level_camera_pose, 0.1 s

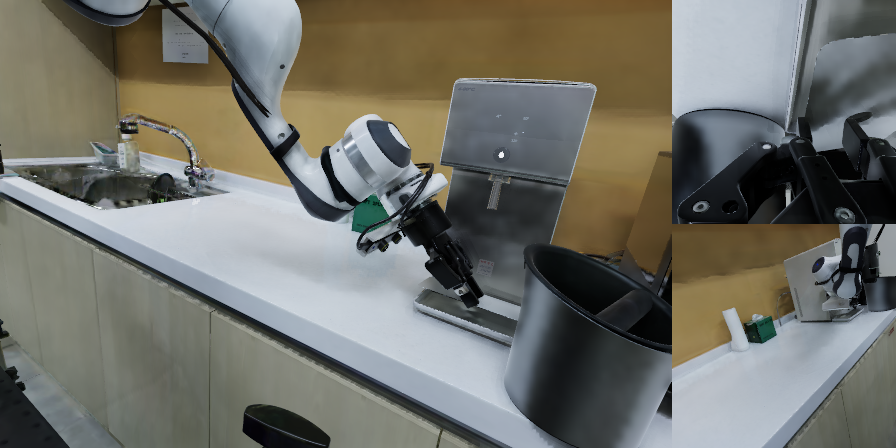R 250 253 528, 60 70 -39, 53 1 85, 30. Camera 310, 3 28 96, 99 -11 0
R563563382560570461553501585030

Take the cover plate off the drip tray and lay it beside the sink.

R563563382560571462554500584000
